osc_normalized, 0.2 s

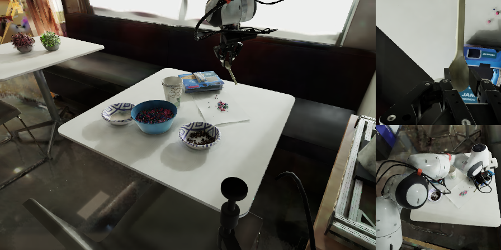R 641 -334 140, 6 -16 -99, 60 80 -10, 32. Camera 147 624 525, 49 -65 -57, -80 -60 0

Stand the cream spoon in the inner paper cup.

[0.147, 0.220, 0.210, -0.173, -0.178, -0.100, 0.99]
